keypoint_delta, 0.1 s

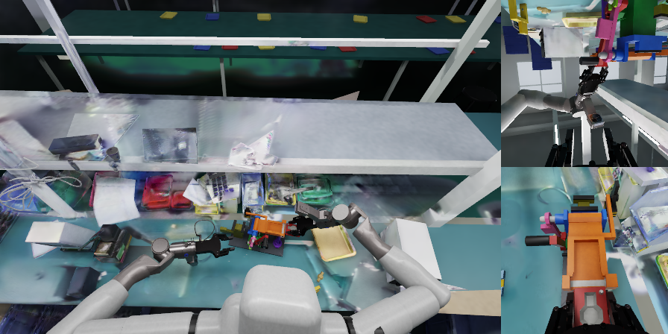R 188 982 455, -68 72 14, 20 0 98, 40. L -73 920 357, 96 20 20, -21 0 98, 37. Camera 1192, 1 77 63, 100 -1 0

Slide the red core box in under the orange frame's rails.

R492500501507500538490500460 L500500500499500504501500496
